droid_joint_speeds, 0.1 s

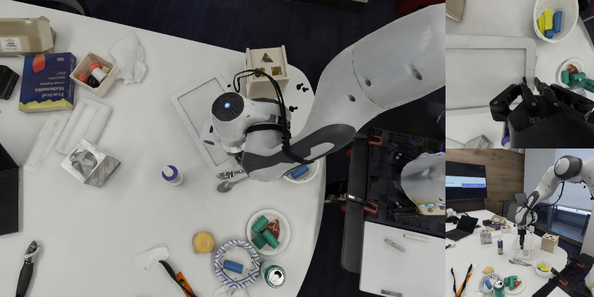R joints -6 39 7 -115 -3 145 -40, 560 22 138, -14 4 -99, -65 75 12, 27. Camera 569 233 992, 5 -26 -96, -98 -20 0

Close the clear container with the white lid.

[-0.01, 0.00, 0.00, 0.01, 0.01, -0.01, -0.01, 1.00]
